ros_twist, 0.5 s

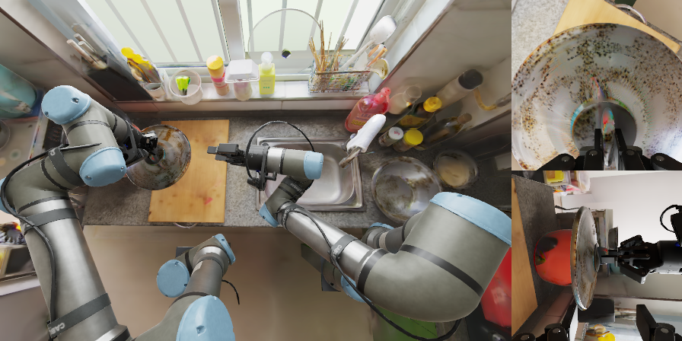R 391 162 359, 16 97 -16, 3 16 99, 60. L 402 382 334, 0 -1 -100, -49 87 -1, 13. Camera 177 4 998, 24 4 -97, 1 -100 -4

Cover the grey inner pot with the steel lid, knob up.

right_twist: {linear: {x: 0.001, y: -0.001, z: 0.001}, angular: {x: 0.01, y: 0.00, z: -0.01}}
right_gripper: {position: 0.060}
left_twist: {linear: {x: 0.001, y: -0.001, z: 0.000}, angular: {x: -0.01, y: 0.00, z: 0.00}}
left_gripper: {position: 0.000}
